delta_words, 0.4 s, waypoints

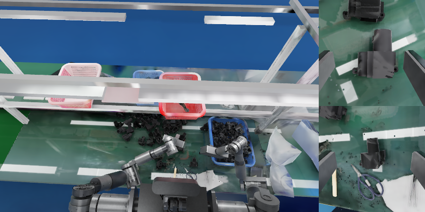R 313 1250 457, -29 93 23, 94 32 -12, 61. L 140 1318 576, 30 90 33, 89 -13 -43, 57. Camera 1424, 0 82 57, 100 0 0

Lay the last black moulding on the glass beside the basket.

R right 0 close 1 L left 84 up 32 away 20 tipnear 5 tipleft 5 open 1
